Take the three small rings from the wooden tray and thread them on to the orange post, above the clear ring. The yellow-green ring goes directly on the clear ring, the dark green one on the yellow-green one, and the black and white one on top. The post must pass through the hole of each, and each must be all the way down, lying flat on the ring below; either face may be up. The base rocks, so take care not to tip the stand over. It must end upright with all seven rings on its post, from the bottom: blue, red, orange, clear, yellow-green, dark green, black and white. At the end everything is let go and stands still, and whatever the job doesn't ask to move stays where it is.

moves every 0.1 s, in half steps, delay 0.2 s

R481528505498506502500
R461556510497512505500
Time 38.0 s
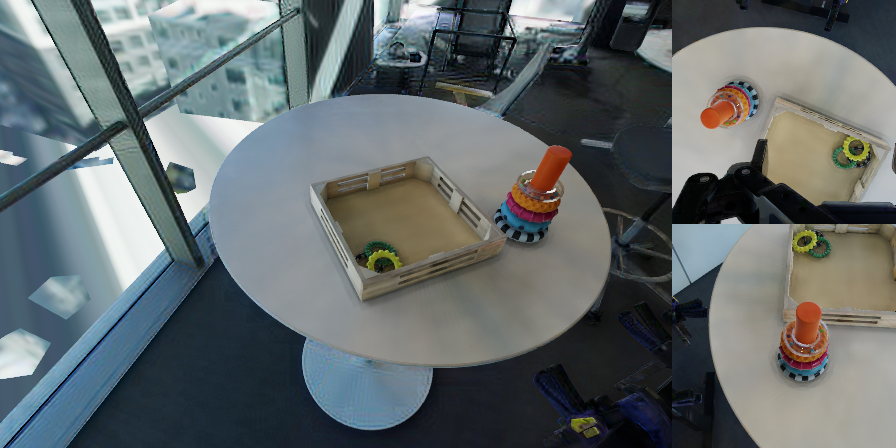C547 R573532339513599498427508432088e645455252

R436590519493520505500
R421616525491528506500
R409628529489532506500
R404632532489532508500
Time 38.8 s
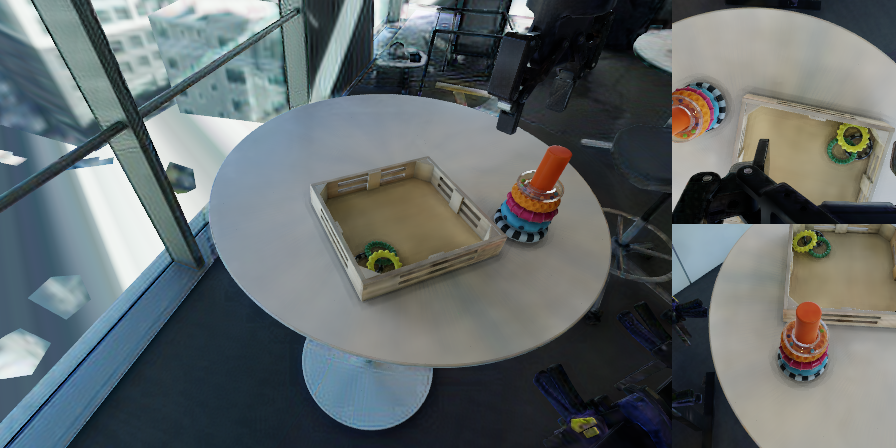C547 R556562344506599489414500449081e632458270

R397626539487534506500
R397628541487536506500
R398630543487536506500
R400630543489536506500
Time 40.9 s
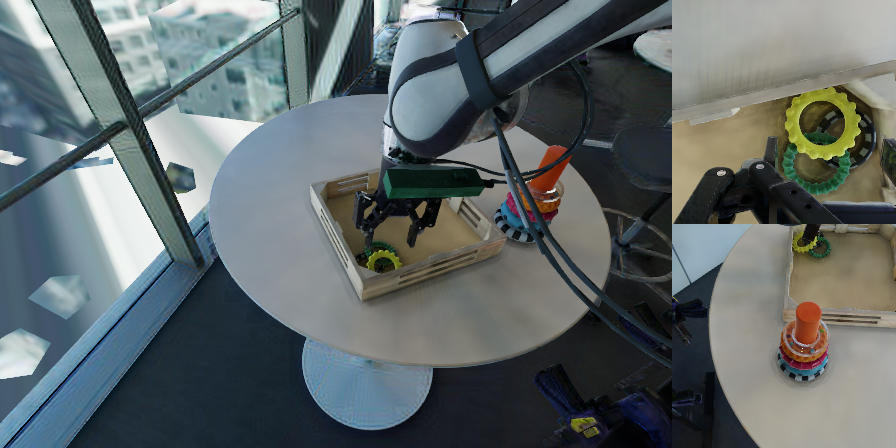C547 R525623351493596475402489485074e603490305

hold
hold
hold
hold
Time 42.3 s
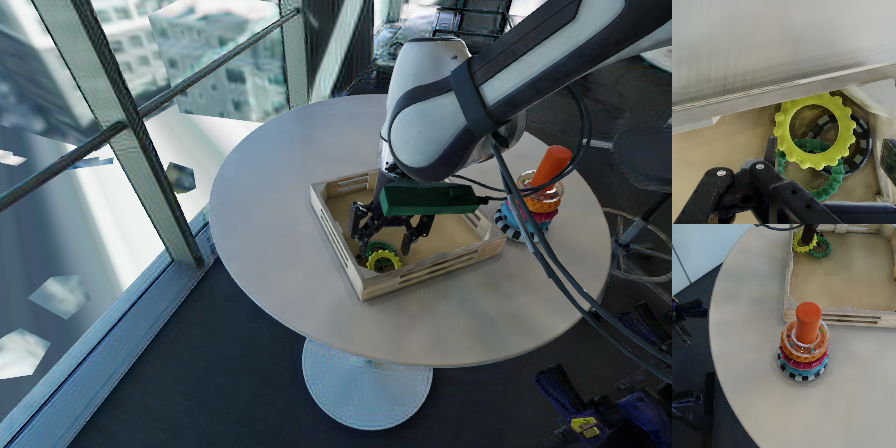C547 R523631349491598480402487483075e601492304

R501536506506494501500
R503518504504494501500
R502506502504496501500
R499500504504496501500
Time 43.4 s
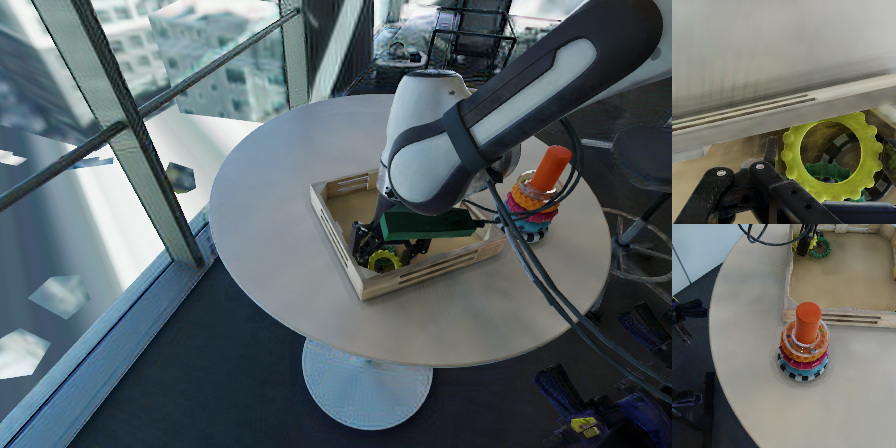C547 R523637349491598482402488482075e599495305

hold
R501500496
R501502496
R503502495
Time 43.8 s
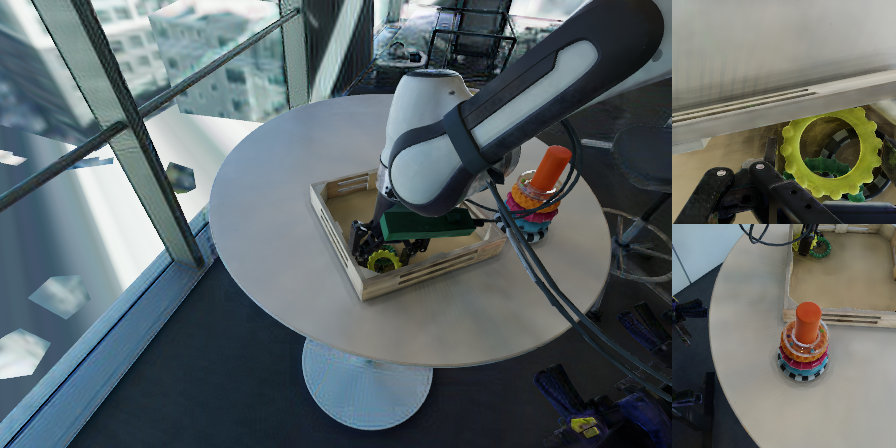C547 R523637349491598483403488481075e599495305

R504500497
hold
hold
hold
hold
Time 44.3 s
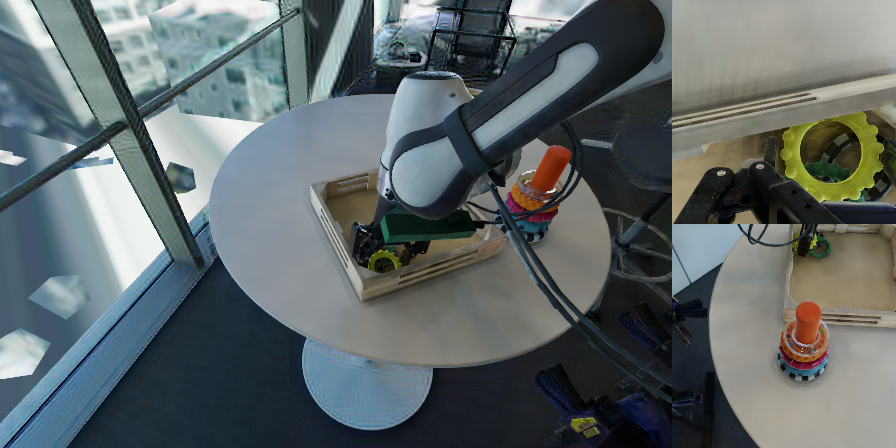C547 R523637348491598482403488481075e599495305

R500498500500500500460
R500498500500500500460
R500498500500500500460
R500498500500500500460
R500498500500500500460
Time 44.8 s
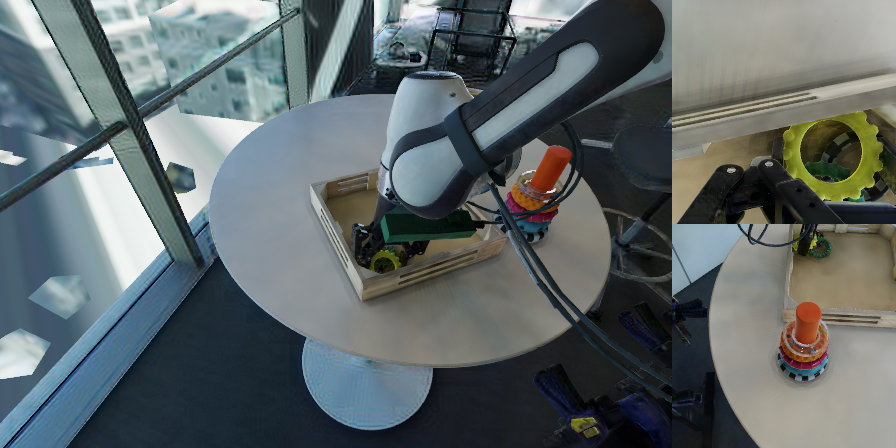C547 R523637349491598482403488481066e599495305

R502498500500500500460
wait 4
R502480512
R504460522500498500490
R506434521498498498490
R508414515
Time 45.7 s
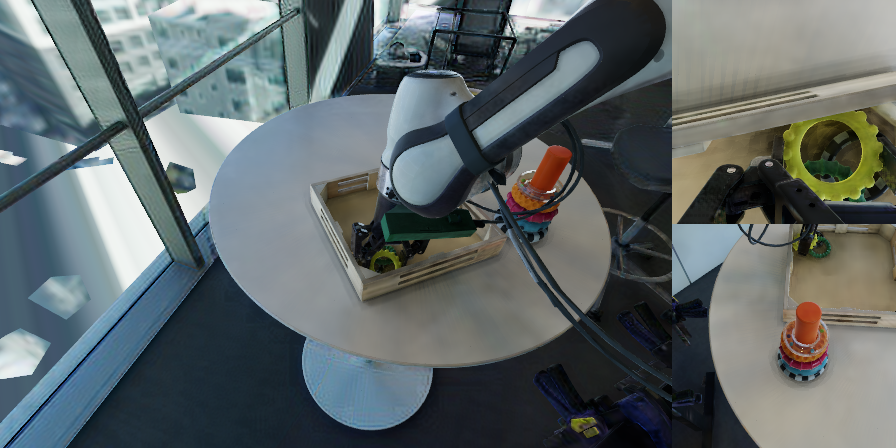C547 R523636350490598483403487481066e600494305

R509394505493500497490
R512382496493500497490
R543388501489500494490
R575398510485500492490
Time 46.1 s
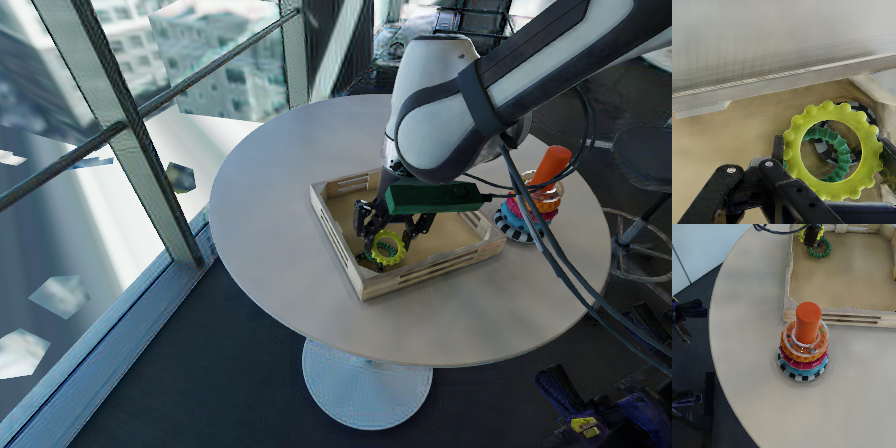C547 R524623353491598482403487481066e604488303

R609412523482500491490
R629424534480502489490
R630428538478502489490
R624426539478502491490
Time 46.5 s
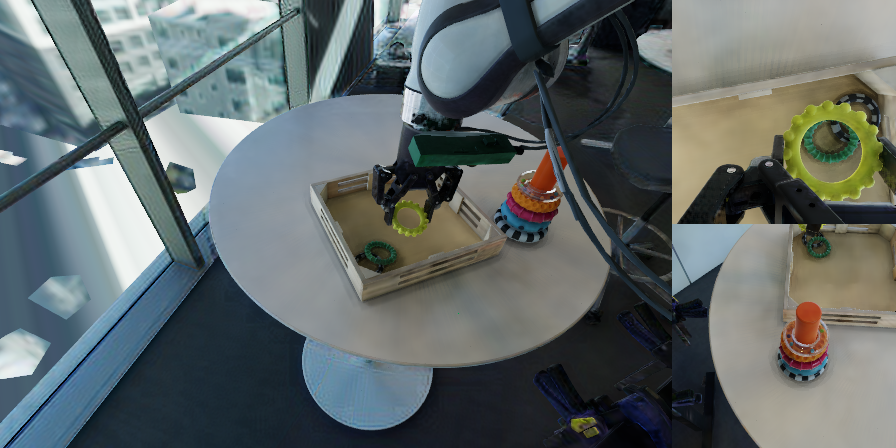C547 R537609357496597477402491481066e611481301

R617426536480500491490
R615426536480500491490
R611426537480500489490
R612426541480498489490
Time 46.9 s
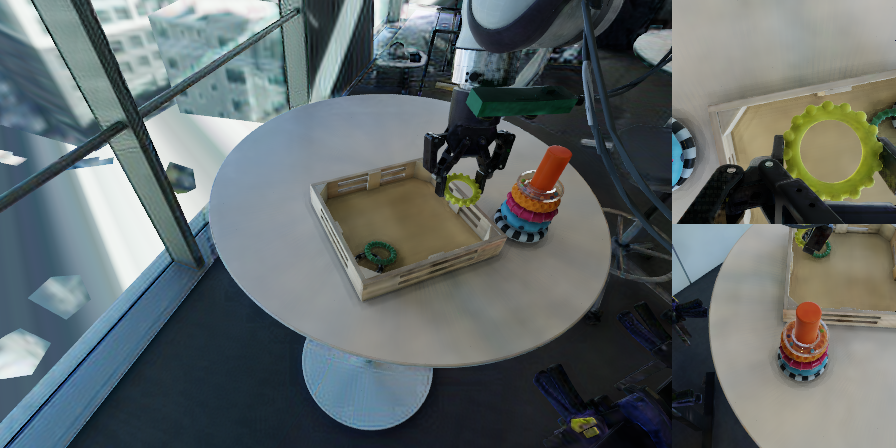C547 R558599364501595468402495482066e619476301

R612428542480498489490
R613430544480498489490
R615452546482500491490
R615472548485500492490
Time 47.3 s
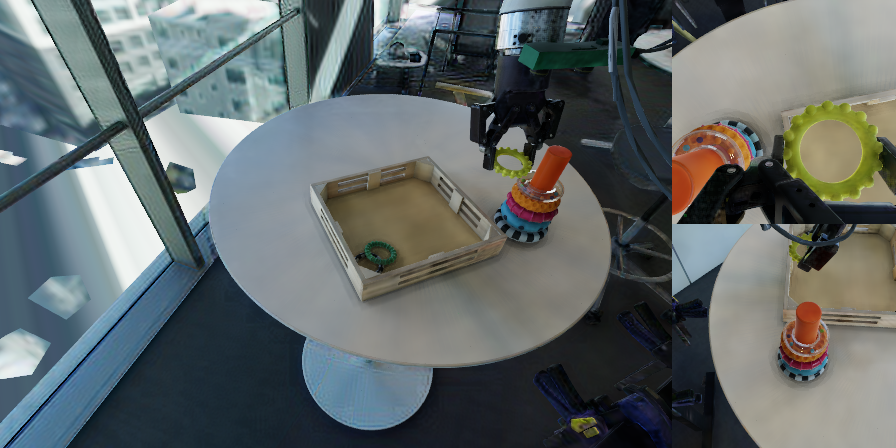C547 R577589369506591459402499483066e625474302

R603500548489498496490
R591520548493498497490
R564528544
R541530540498498500490
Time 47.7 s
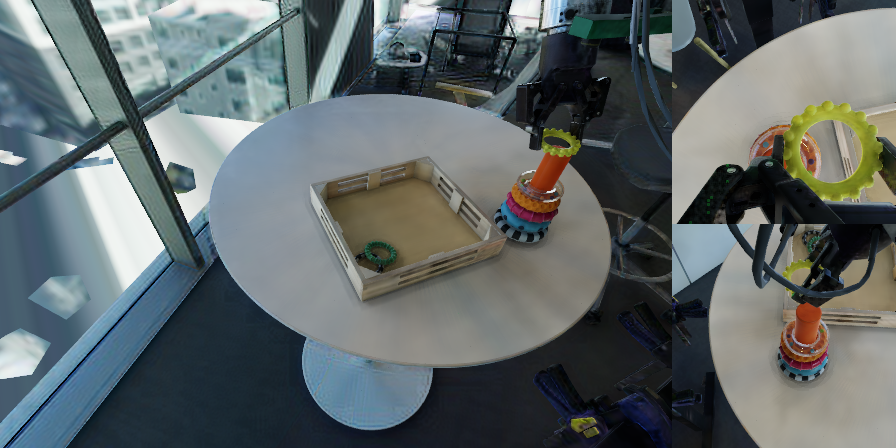C547 R596586375508589455401501483066e629475304

R508516527
R487502518
R480496515
R480496515
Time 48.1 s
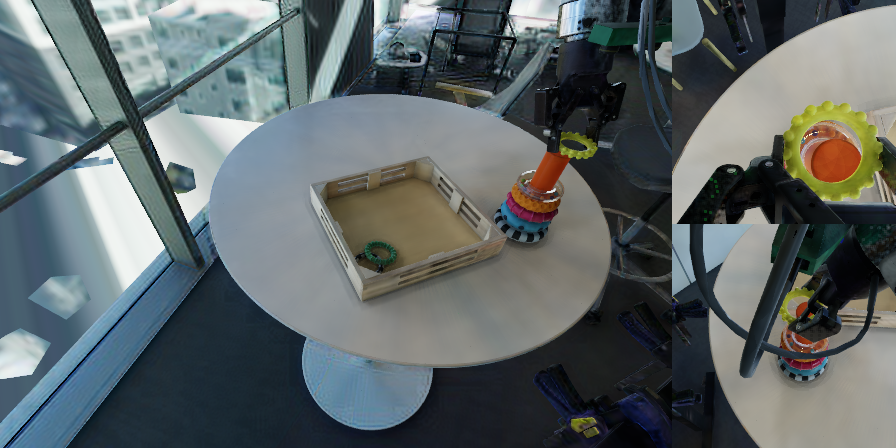C547 R602589377508588454401500483066e631476306

R482496513
R484498513
R486500512
R491502510
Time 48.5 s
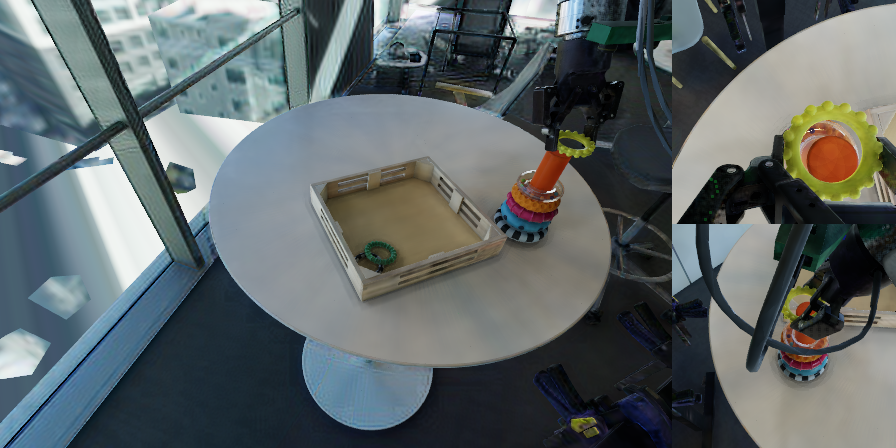C547 R601588378508589455402500482066e630476306

R497504505
R500504502
hold
hold
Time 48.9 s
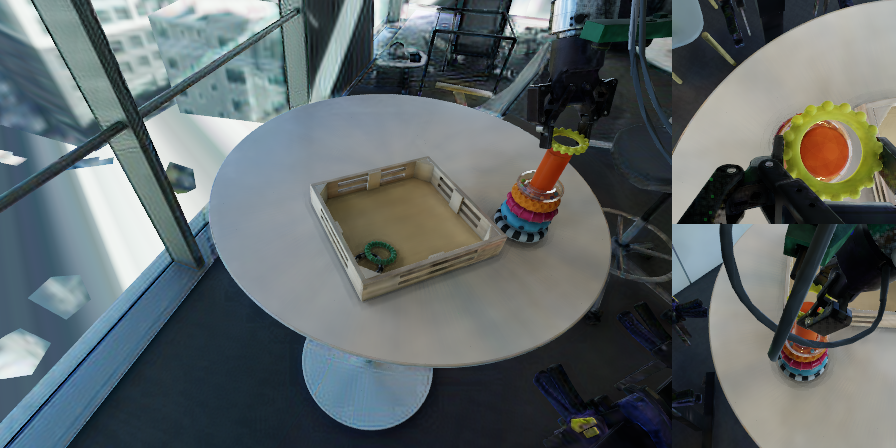C547 R600588379509589455402501482066e629477307

R499496496
R497496496
R497496496
R497498496
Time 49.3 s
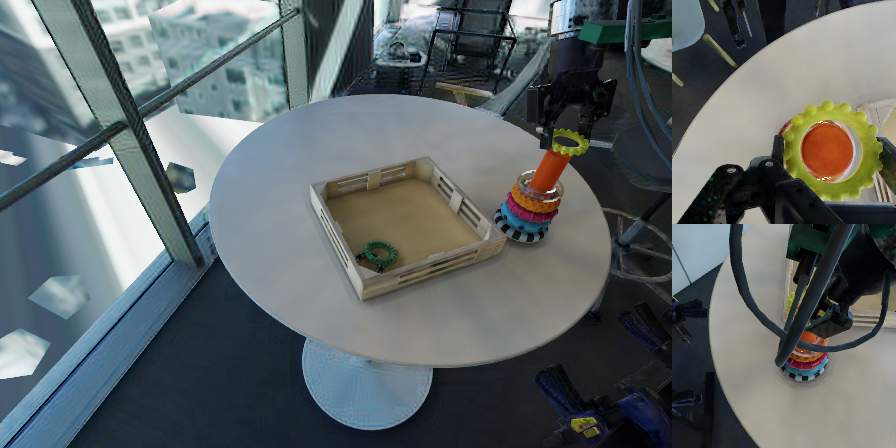C547 R600589380509588454402501482066e629477308

R497498496
hold
hold
hold
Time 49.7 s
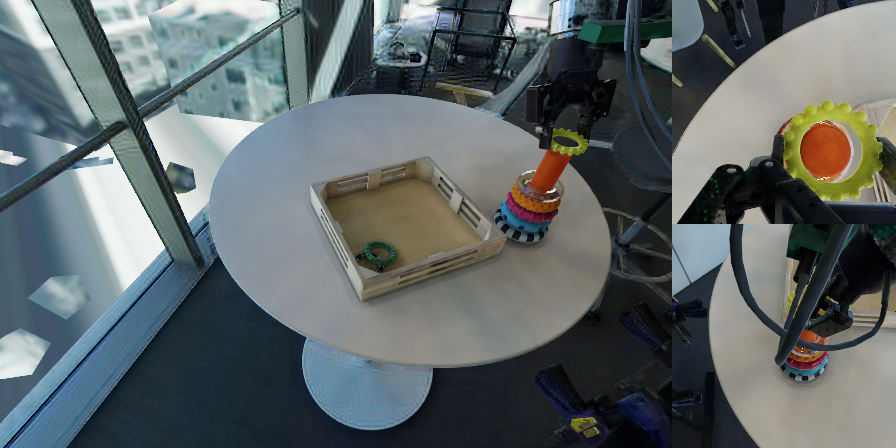C547 R599589379509588454402500482066e629478308

hold
R505506493489502498490
R506514489479502497490
R502524502484502499490
R496536523494502501490
R494542525
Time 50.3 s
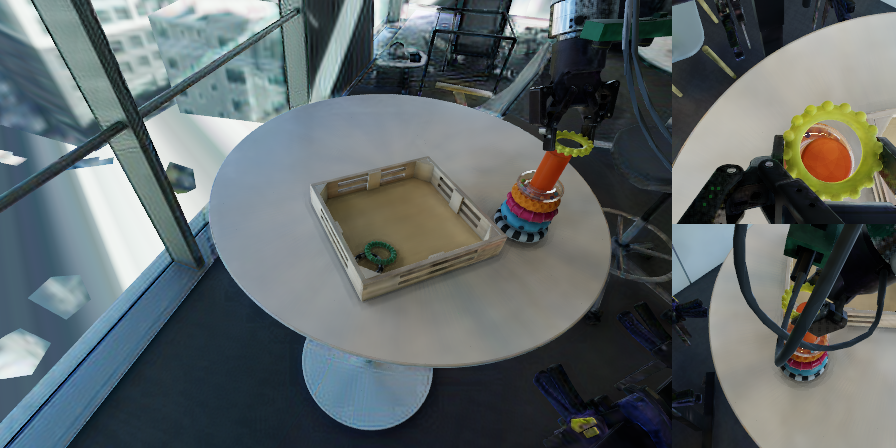C547 R600588377509585449401500483066e629479309

R495538519
R496536515
R498536512500500502490
R498544511
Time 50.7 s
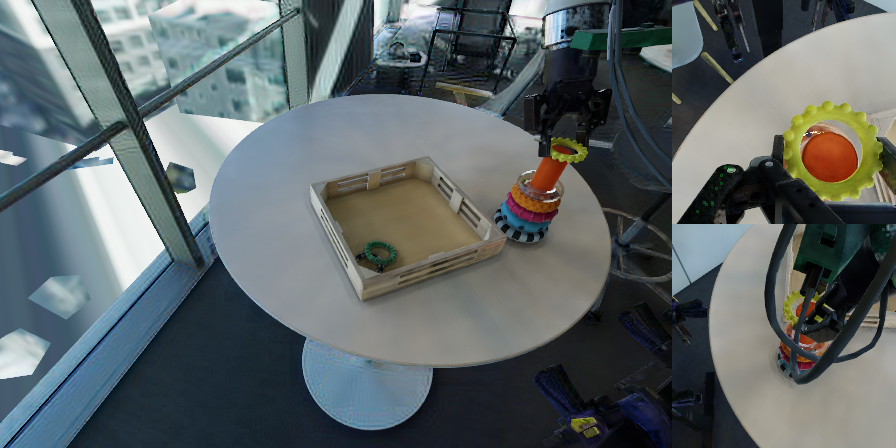C547 R600592378509585447401500483066e628482312

R498550511
R498556511
R498558511
R498560511
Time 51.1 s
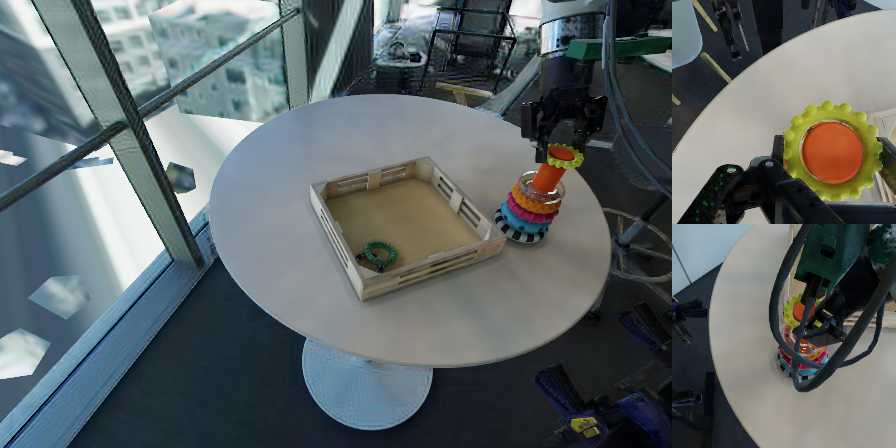C547 R600596378510584447401501483066e628483313

R498560511
R497554509
R497548509
R497528509
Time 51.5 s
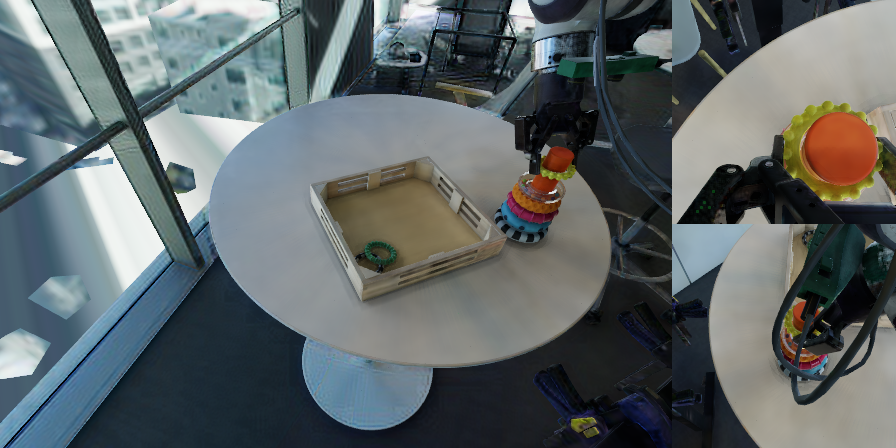C547 R600603378510584447401501484066e627486315

R497512507502498502490
R497504509502498502514
R497504509502498502512
R497504507502498502512
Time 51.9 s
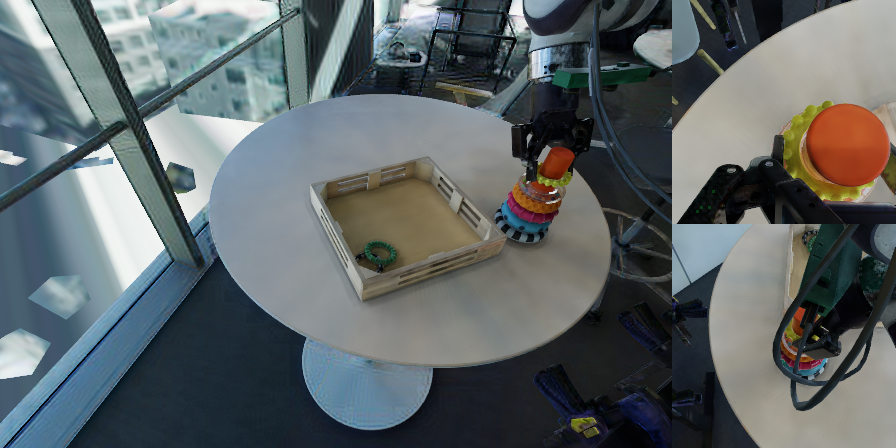C547 R600605378510584446401501484066e627487316

R497506507502498502506
R497506507
R497506507
R499506506
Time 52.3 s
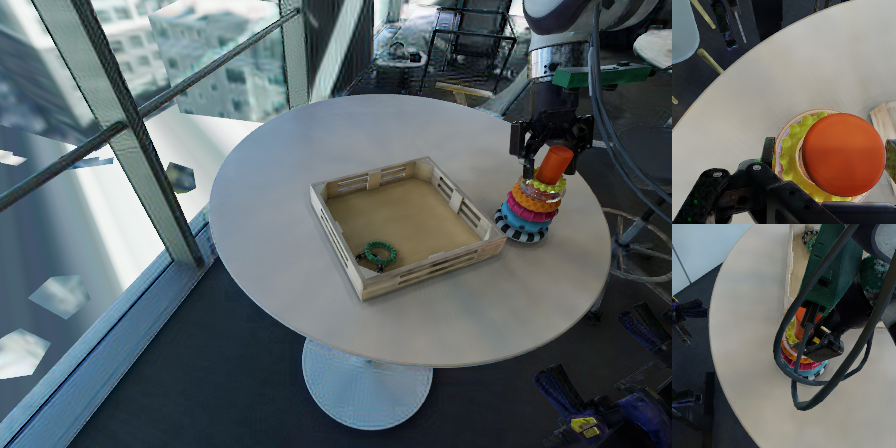C547 R600605378510584447401501484078e627487316

R499504504
R498504502
R500504502
hold
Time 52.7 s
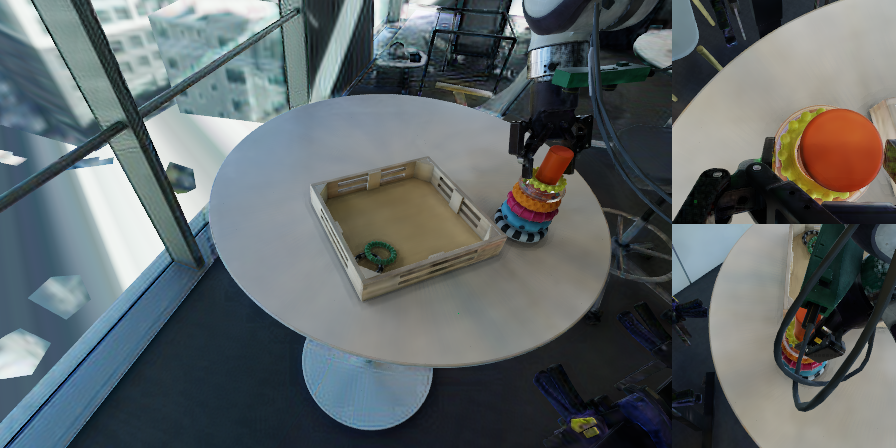C547 R600605379509585447401500483078e627487316

hold
hold
hold
hold
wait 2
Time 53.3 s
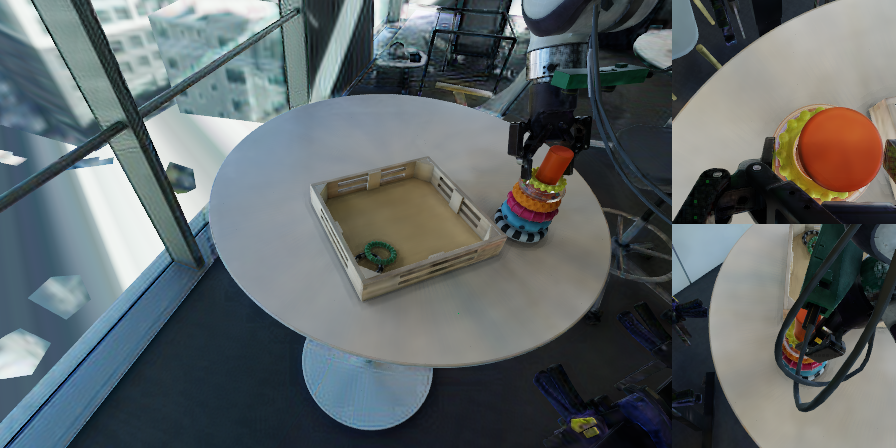C547 R600606379509585447401500483078e627487316

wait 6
R501468496
R503436493498500498500
R503402493
R503376491
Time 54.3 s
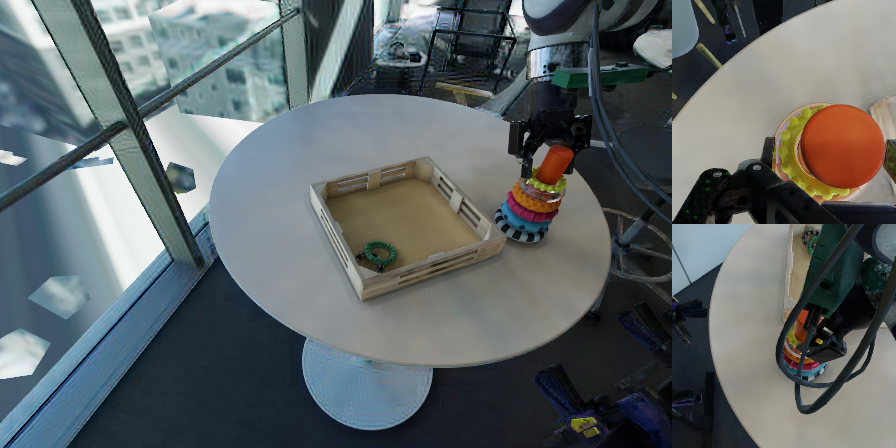C547 R600605380509585448401500483078e627487315

R487382492510512498500
R470398491520522501500
R458430480526532500500
R450458468530540499500
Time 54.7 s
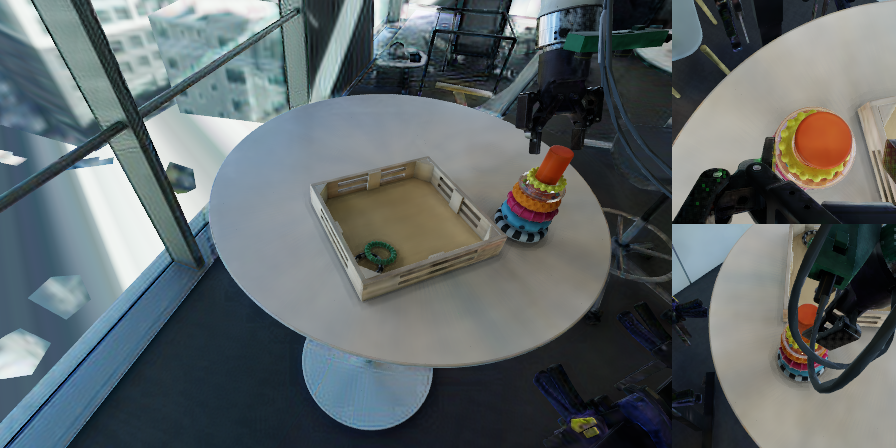C547 R598590383508587451401501485078e628482311

R446480456533544501500
R443492450533544501500
R434500444533544501500
R425506439531544501500
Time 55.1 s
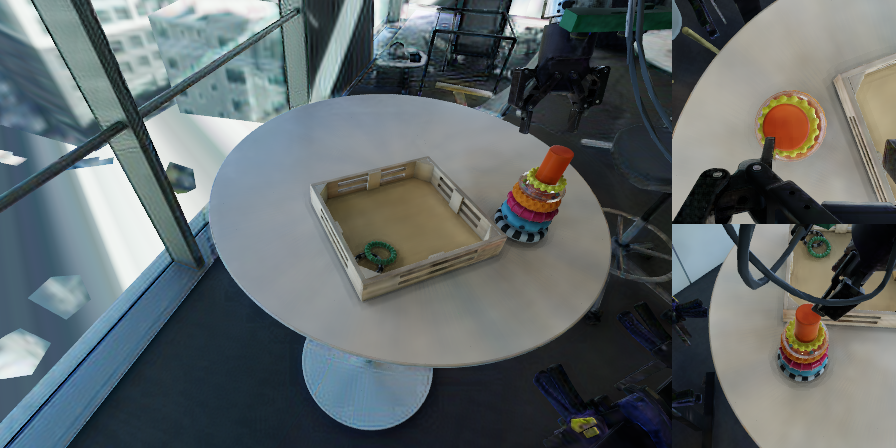C547 R590585383502594466400502502078e629474303

R410534430525540502500
R396560424518534501500
R390574425514530502500
R387580431512526500500
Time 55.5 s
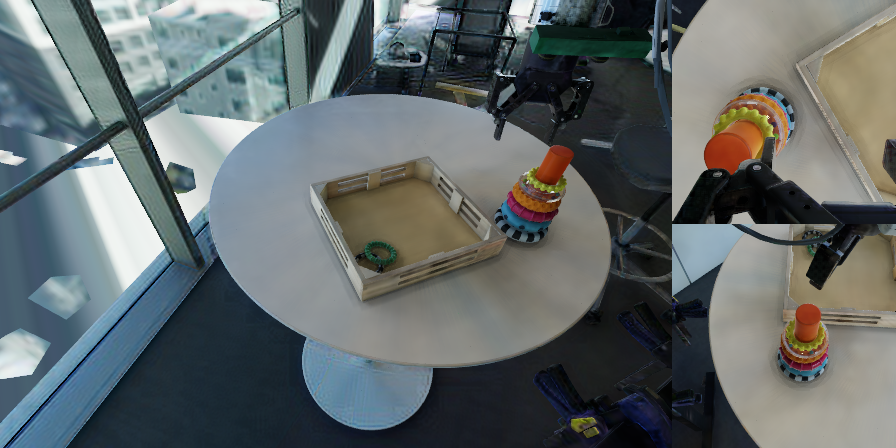C547 R576590378497598481402501519078e626470296

R389580443512524500500
R389580451514522500500
R386578460514522500500
R383576466514520500500
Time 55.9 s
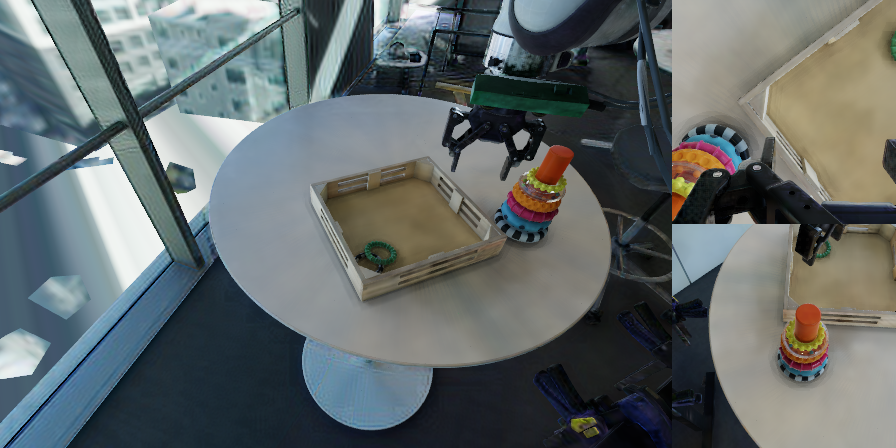C547 R557601369495599488404498528078e619472295

R386576472514522498500
R387576480514522498500
R394574483514522498500
R398574486514520498500
